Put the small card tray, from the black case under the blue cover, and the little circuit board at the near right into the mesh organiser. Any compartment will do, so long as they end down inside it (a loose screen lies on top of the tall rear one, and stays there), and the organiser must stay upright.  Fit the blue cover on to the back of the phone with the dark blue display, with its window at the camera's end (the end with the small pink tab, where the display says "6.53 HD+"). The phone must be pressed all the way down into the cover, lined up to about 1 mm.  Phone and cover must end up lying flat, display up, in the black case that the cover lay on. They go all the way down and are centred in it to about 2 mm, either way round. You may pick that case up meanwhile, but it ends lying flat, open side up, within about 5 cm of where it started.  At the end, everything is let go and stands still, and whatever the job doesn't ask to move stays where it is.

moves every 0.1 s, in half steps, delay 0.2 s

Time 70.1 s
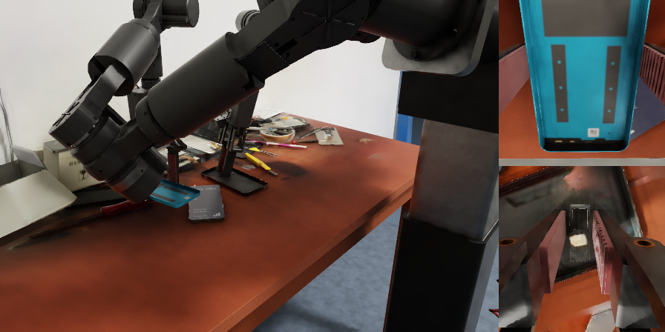C523 R483618511477597489458500591018e575532557 L453608462500600500555500583076e447549390

R500502502500500500495
R500502502500500500495
R502502502500500500495
R502502502502500500495
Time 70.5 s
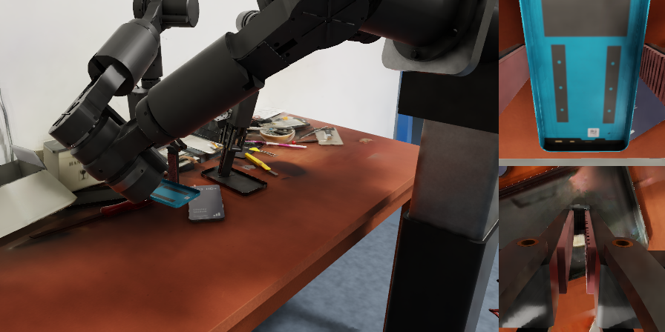C523 R483618511477597489458501591008e576532557 L453608462500600500555500583076e447549390

R502502502502500500495
R502490502500500500506
R500478504
R500472502e493480507
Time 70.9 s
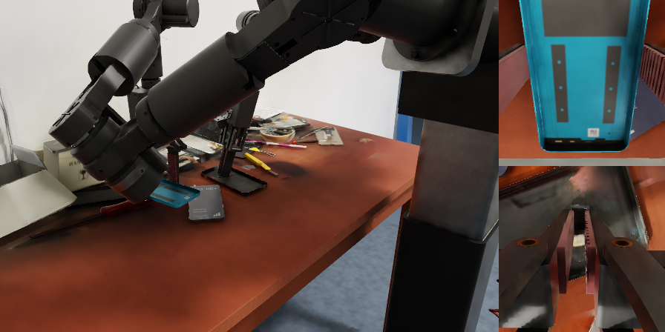C523 R483618511477597489458500591008e576532557 L453608462500600500555500583076e447549390

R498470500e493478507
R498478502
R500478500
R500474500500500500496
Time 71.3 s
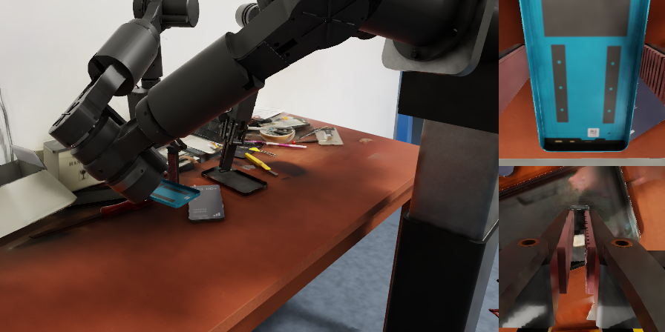C523 R484614511478597489458500591005e575529559 L453608462500600500555500583076e447549390

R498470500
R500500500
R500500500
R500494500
